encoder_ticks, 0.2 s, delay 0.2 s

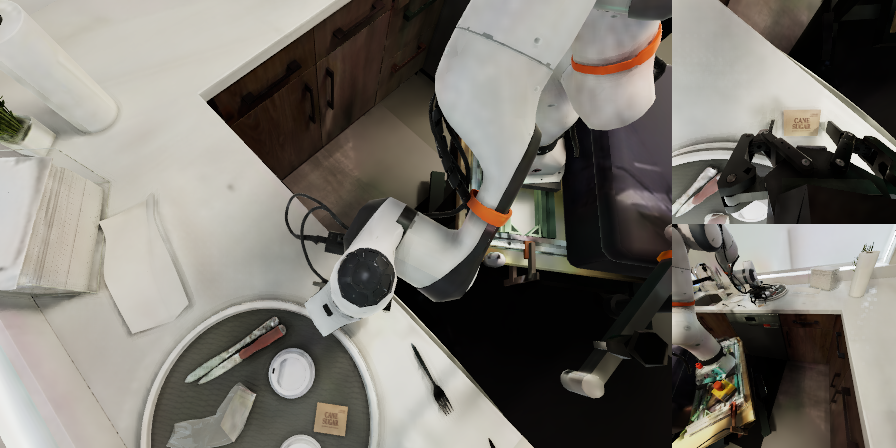R joints 18 27 34 -116 -23 137 -20, 375 467 6, -1 1 -100, -100 8 1, 87. Camera 405 522 737, 4 -29 -96, -99 -15 0
2250,2355,2439,729,1790,3611,1822,87

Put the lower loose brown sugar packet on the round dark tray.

2248,2350,2442,725,1792,3605,1818,88
